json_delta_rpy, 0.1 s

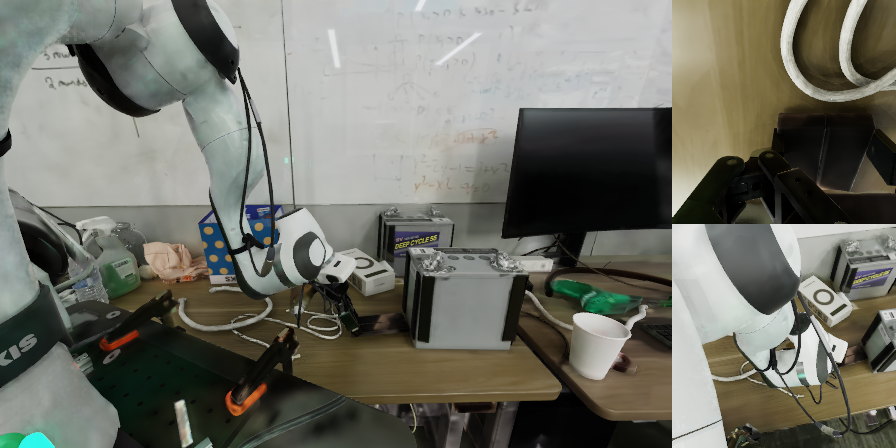R 551 -56 17, 24 -37 -90, 84 54 0, 64. Camera -10 -283 492, 85 43 -31, 44 -90 -1

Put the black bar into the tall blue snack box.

{"arm": {"position": {"x": -3.5, "y": 5.2, "z": 32.5}, "rotation": {"roll": -0.1, "pitch": 0.1, "yaw": 0.0}, "grip": 0.27}}
